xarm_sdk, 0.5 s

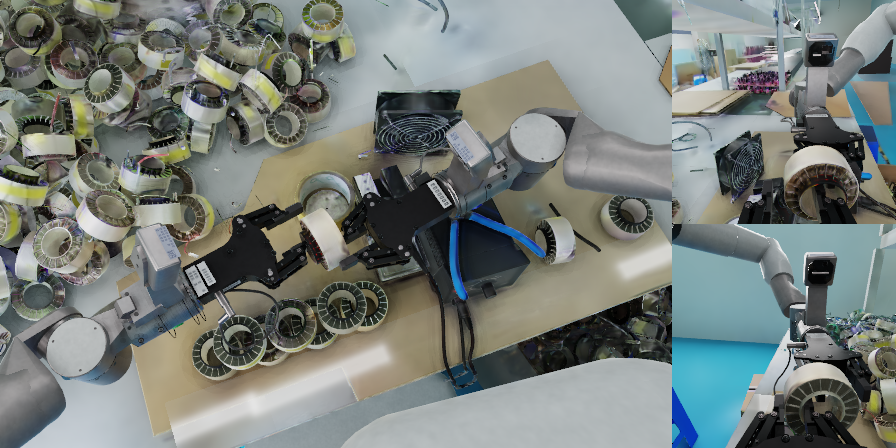R 307 -28 204, -20 98 0, 98 20 0, 17. L 352 8 207, 20 -98 1, -98 -20 0, 36. Camera 107 50 832, 35 -12 -93, -33 -95 0
right.set_servo_cartesian([307.4, -27.6, 204.4, -11.3, -89.8, -66.8])
right.set_gripper_position(202)
left.set_servo_cartesian([351.6, 7.8, 206.7, -34.4, -89.5, 136.0])
left.set_gripper_position(441)

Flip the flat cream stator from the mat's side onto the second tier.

right.set_servo_cartesian([307.7, -27.5, 204.7, -6.5, -89.8, -71.6])
right.set_gripper_position(0)
left.set_servo_cartesian([351.6, 7.7, 206.4, -65.1, -89.2, 166.7])
left.set_gripper_position(0)
